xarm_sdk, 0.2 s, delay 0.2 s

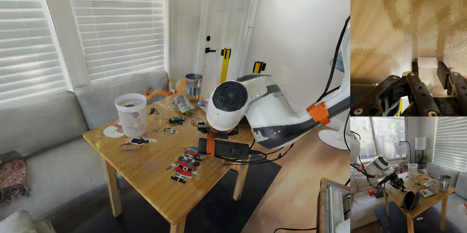R 525 32 14, 27 -59 -76, 91 42 0, 33. Camera 326 588 444, 49 -70 -53, -82 -58 0
arm.set_servo_cartesian([525.5, 32.2, 14.5, -179.6, 40.3, 115.0])
arm.set_gripper_position(317)

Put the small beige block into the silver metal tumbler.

arm.set_servo_cartesian([523.8, 32.8, 15.7, -180.0, 40.0, 114.7])
arm.set_gripper_position(4)
